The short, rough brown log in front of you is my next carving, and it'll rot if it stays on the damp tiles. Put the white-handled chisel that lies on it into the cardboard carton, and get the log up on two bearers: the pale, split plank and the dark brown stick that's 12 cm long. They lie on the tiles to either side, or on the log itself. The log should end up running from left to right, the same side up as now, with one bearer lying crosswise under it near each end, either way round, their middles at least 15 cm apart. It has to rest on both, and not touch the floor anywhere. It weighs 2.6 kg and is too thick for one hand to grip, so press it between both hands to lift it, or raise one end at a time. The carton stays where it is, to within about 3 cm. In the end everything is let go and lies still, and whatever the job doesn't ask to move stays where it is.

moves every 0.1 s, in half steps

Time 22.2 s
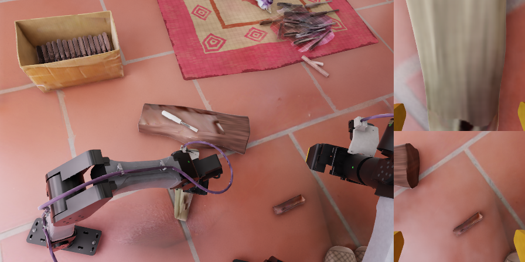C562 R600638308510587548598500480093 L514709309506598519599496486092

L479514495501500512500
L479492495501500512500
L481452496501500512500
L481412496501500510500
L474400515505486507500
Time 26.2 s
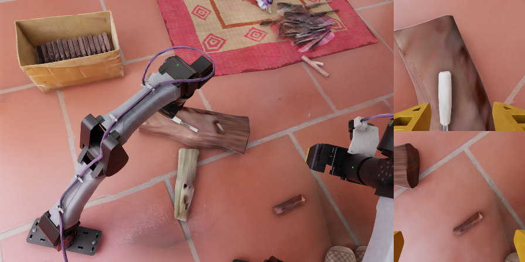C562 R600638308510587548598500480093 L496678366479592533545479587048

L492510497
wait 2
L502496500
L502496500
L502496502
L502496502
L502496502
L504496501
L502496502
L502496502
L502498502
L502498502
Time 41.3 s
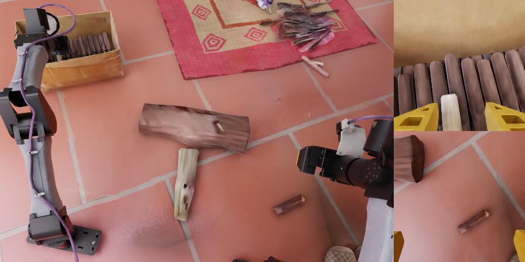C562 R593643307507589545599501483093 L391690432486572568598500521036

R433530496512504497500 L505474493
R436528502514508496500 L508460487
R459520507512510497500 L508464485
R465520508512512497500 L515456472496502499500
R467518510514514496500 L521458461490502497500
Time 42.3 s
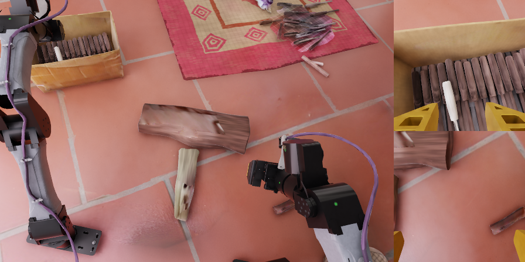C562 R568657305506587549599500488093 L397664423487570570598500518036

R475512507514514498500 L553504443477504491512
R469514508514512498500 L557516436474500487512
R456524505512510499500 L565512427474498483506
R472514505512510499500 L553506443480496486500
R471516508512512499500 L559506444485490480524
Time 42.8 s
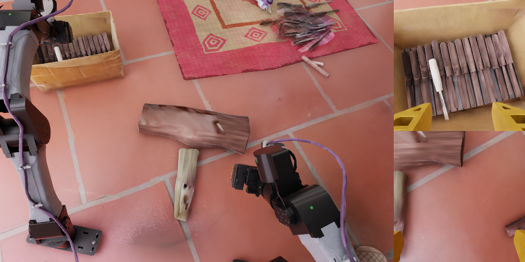C562 R559661304507585552599500488093 L407659413491575565599497517053

R465522508512512499500 L563518440487484473524
R453530508510510499500 L569528437486480469512
R449536508510510497500 L576522444492476467514
R447538509510512497500 L578514450497472464514
R453534508512510499500 L569512459500474466508
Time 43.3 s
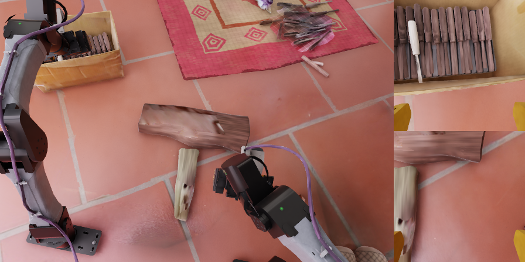C562 R548668303507584553599499489093 L420660400497580560595483528084

R453534510512512499500 L568510461502472466507
R449534510512512499500 L570510461501470464507
R451530510512510499500 L564516462500472466500
R451534508512510499500 L568514461500472466500
R448534506512510499500 L569514459499470464500
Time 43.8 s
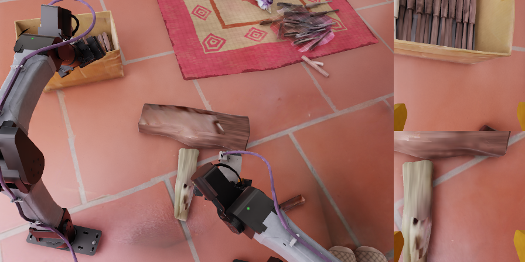C562 R536675303507583555599499489093 L432659390503579561585466540090

R452532506512510499500 L564516462498472468500
R450534506512510499500 L565516460498470466500
R451534508514510498500 L565518458498468466500
R455530508512508497500 L558522461498470468500
R455528508512508499500 L558530461498470470500
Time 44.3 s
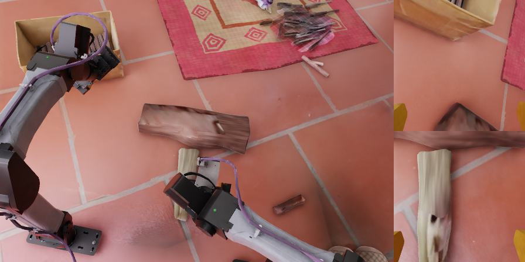C562 R524683302508582557599498489093 L446660380511577562571450550090

R457520509514508498500 L558536461498468470500
R455514510514506500500 L554542463497468472500
R461506511514506500500 L556548465497468472500
R466498514514506502500 L552552467498466472500
R469496514512506502500 L552560465498466472500
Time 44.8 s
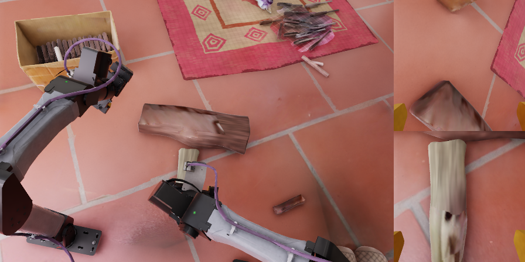C562 R517689302509581558599497488093 L459667370515576563554440559090

R477494513512506500500 L534544480499472478500
R487492512510506501500 L530546484501474480500
R493488511510504499500 L532552484501472480500
R495486511510504499500 L543568472499472478500
R497488510510504499500 L534556482500478484500
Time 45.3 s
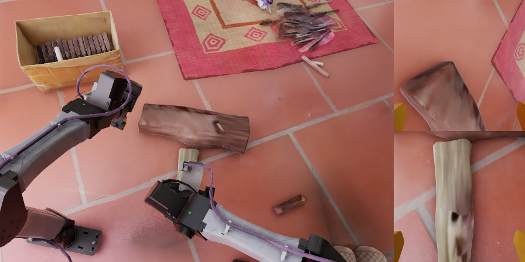C562 R515689302509580559599499487093 L467676363518574564539434565090

R497488510510504499500 L527554487502478484500
R497490508508502499500 L521550491502478486500
R499494506 L523554487500478486500
R500496502 L523550489500482488500
L517546492501482492500
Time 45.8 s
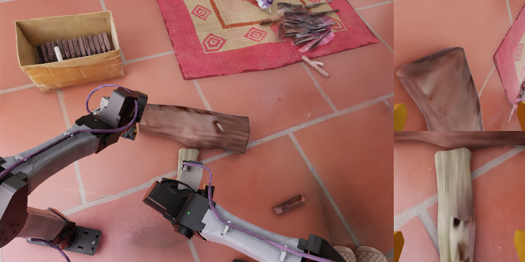C562 R515688304510578562599499486093 L473683359520571567527430566090

L508540497500486496500
L504540498498486498500
L502544498496488499500
L503550494494490501500
L503554492492490501500
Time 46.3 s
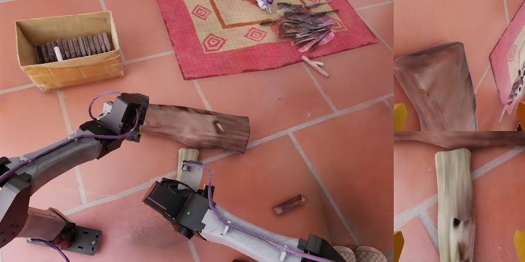C562 R515688304510578562599499486093 L475684359521568570520427565090

L503556492492490503500
L503558490490490503500
L501558492491492505500
L497554492491492505500
L493552495491492507500
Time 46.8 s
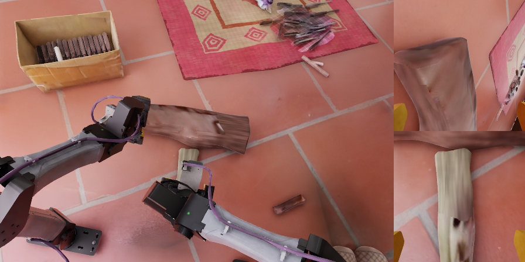C562 R515688304510578562599499486093 L476686358522567571517426565090

L493550495491494507500
L493548495491494509500
L493550495489496509500
L493544493491496509500
L493526495495496505500
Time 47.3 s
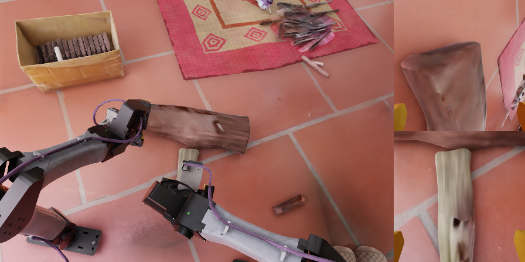C562 R515688304510578562599499486093 L476691357519570569518429568090

L496510499
hold
hold
hold
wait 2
R498520498 L503518508500498500500
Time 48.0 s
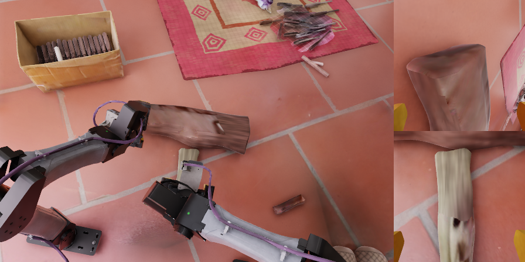C562 R515688304510578562599499486093 L475692357517571569517429569090

R498536496 L506538513500494500500
R495566495 L506558519500490500500
R497594492 L507564521500488500500
R497590494 L506550519502490498500
R493588495 L504532518504492498500
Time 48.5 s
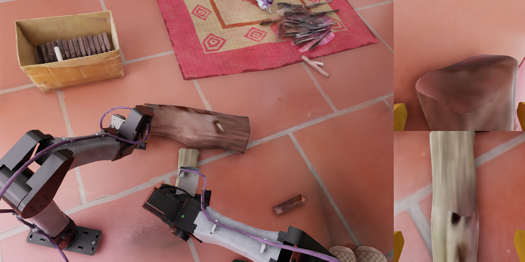C562 R514699303511578561599496487093 L476705360512573567515431571090

R490584497 L504518518506496497500
R494578497 L502510518506498497500
R498566498 L502508518
R498544502502504504500 L500506518
R498534502 L501504520
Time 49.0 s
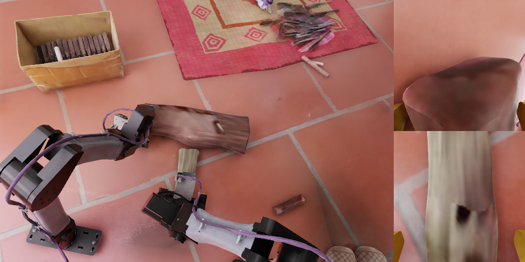C562 R513711302509578562599498487093 L478706363513570570513429569091

R504526500500504502460 L502504514
R510520497500502500460 L500504512
R512516497500502498465 L499504508
R511516495500502498478 L499504508
R511516495500502498478 L499504508
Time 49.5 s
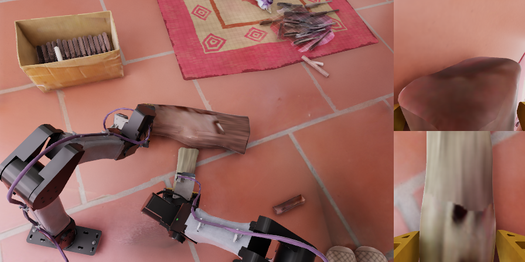C562 R512711303509578562599499487060 L478706363513570570513428569091

R511516495500502498478 L499504508
R512518497 L499504508498500500460
R512516497 L499504508498500500460
R512516497 L499504510498500500461
R512516497 L499504510498500500461
R512516497 L499504508498500500461
R511516495 L499504510
R512516497 L499504510
R520510496 L499500510492500501490
R526504495 L500498512488500501490
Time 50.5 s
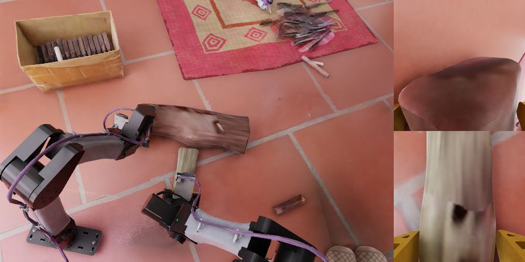C562 R512711303509577563599500487060 L478706363513570570513429569090

R533498494 L500496514480500502490
R537494493 L500492516472502503490
R533494494495500495490 L500490516466502502490
R528494497497502494490 L501488512460502499490
R522494499 L501488510455502498490
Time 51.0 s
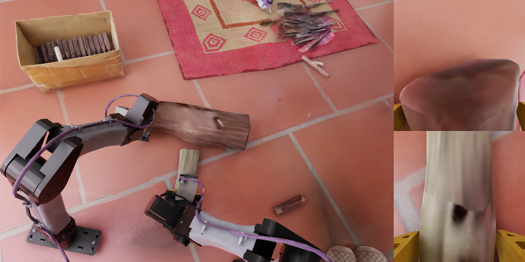C562 R513711302507577563599501487060 L478704367509579560516439578090

R522494499 L501490508453500496490
R522494499 L503492506451500496490
R522494499 L502494504453498494490
R522494499 L502498498461498493490
R516494500 L500500496463498493490
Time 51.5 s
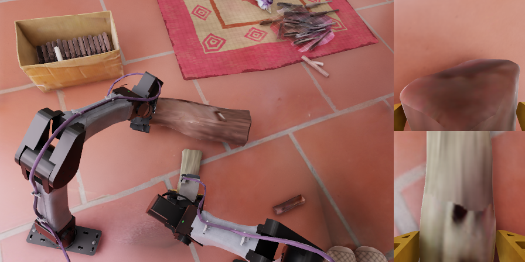C562 R516711301509578562599499486060 L478701371506590543518457588090

R508494501 L500500498463496493490
R500496504 L500502496467496492490
R497496504 L499504494469496492490
R497496504 L499504494469496492490
R496496502 L499506494471496492490
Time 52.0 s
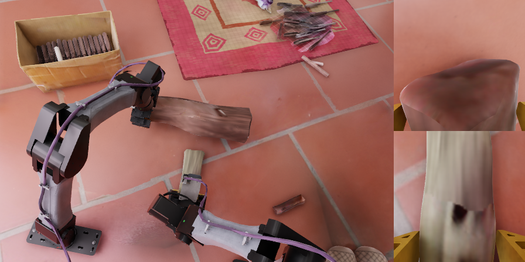C562 R517711301510578561599498486060 L478699373505595531519468593090

R494496503 L499506492475494491490
R494496503 L499508490479494491490
R496496502 L499510488481494490490
R496496502 L499510488483494490490
R496496502 L499510488485494490490
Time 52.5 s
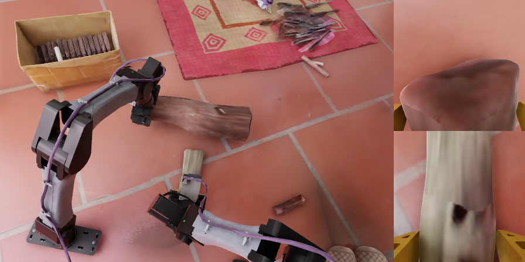C562 R517711301510578561599498486060 L478699373504596528519472594089

L500510488485494490490
L500510488487494490490
L500510488487494490490
L500510488489494493490
L500510488491494495490
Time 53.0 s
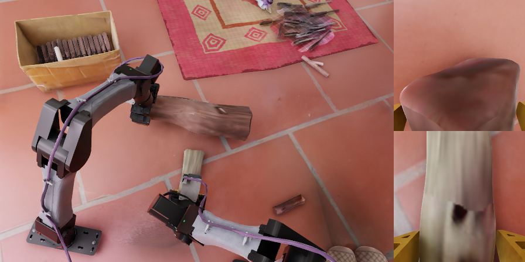C562 R517711301510578561599498486060 L478699374508596525518474595089

L500510488492494497490
L500510488494494499490
L500510488494494499490
R502500520500496500490 L500510488494494499490
R505500538500494500490 L500510488494494499490
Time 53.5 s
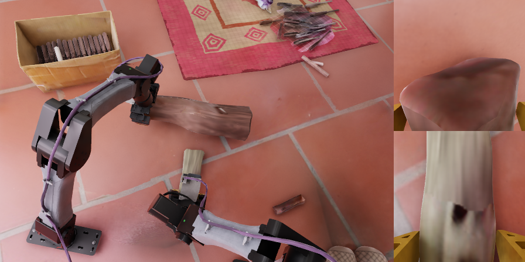C562 R518711302511578562599497487060 L478699374508596525518474595089

R508502563500490502490 L500510488494494499490
R506504580500486504490 L500510488494496499490
R495506559499486504490 L500510488494496499490
R486508550499486504490 L501510490494496499490
R482512547497488506490 L501510490
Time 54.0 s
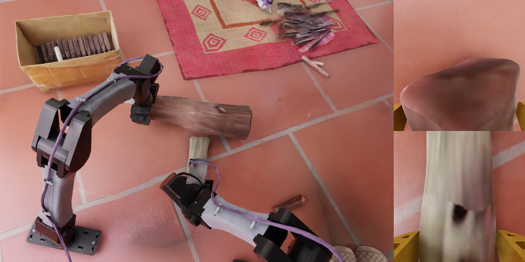C562 R522710314511577563599495489060 L478699374509597525517474595089

R479514557497490506490 L501510490
R482516567497494508490 L501510490
R480516565499494508490 L499510490
R477514557499492508490 L499510490
R475512541499492508490 L499510488498500500490
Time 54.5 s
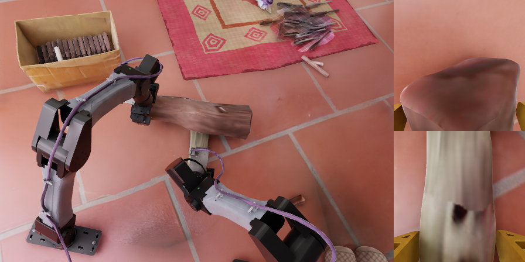C562 R524711323511578562599494490060 L479699374509597524516474595089

R473510528499494510490 L498512486502500500490
R474512517499494510490 L498514486504500500490
R473512513499496510490 L498514484506500499490
R473512513499496510490 L498514486504500501514
R476512515499496510490 L499512488502500504505
